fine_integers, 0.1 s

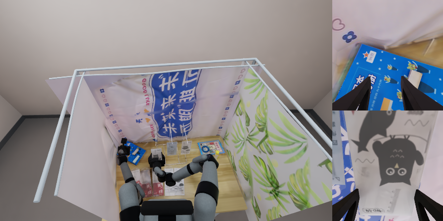R 425 75 255, 97 6 -23, -6 100 -1, 71. L 576 341 106, 76 -15 -64, -19 -98 0, 38. Camera -117 -12 1316, 68 0 -74, -2 -100 -3
42532,7459,25455,-611,18069,379,7135,57639,34135,10594,27602,-2649,12963,3824

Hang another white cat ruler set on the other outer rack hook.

43282,7510,25328,-667,17929,333,6668,57640,34130,10593,27594,-2652,12957,3873
